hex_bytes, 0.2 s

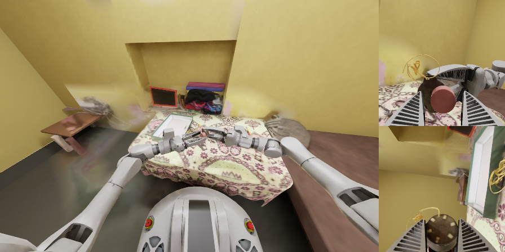R 95 428 477, -92 2 39, 7 99 12, 49. L 56 427 441, 94 -1 35, 35 -18 -92, 61. Base. Camera 617, -1 62 78, 100 2 0

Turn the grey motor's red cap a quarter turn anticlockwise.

800800800800800800AD87FF7F98358008008007D1800800800
